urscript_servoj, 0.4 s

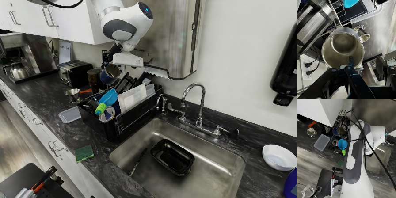R joints -33 10 27 -108 46 110 -84, 613 93 510, 10 73 -68, -85 42 32, 42. Camera 75 -471 742, 73 46 -51, 52 -85 -4
servoj([-0.5815, 0.1802, 0.4755, -1.8775, 0.8056, 1.9211, -1.4592])
rq_move(135)

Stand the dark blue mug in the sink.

servoj([-0.5758, 0.1967, 0.4702, -1.8641, 0.8027, 1.8991, -1.4550])
rq_move(134)
